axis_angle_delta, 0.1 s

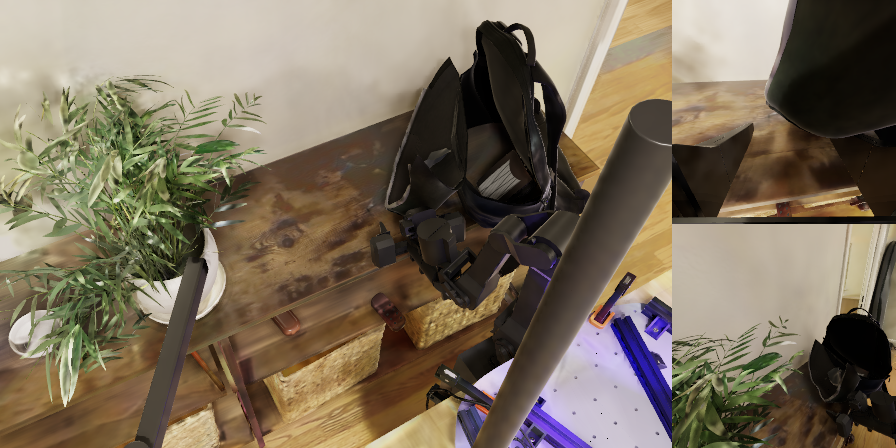R 340 20 55, 93 -16 -33, -17 -99 1, 85. Camera -234 492 1060, 51 -28 -81, -49 -87 -1

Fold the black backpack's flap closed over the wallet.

position: 0.7 0.9 1.4; rotation: -0.15 -0.83 0.53 3.1; gripper: 8.6
